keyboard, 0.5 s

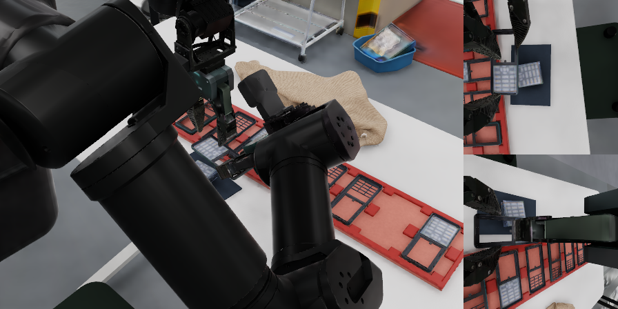R 1 700 754, -48 70 53, 74 0 67, 54. L -40 673 798, 1 100 0, -67 1 74, 59. Camera 763, 0 67 74, 100 0 0

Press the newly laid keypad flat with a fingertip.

R> x14
